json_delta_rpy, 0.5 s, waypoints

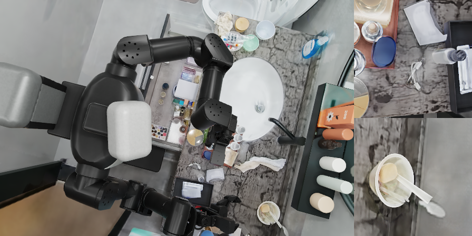R 596 -244 556, 82 9 -56, 13 -99 2, 92. L 395 6 570, -1 -34 -94, -100 3 0, 11. Camera 234 12 1630, -2 7 -100, 97 26 0

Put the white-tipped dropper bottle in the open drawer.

{"left": {"position": {"x": -116.2, "y": 43.2, "z": -25.1}, "rotation": {"roll": -0.2, "pitch": 0.0, "yaw": -0.5}, "grip": 0.00}}
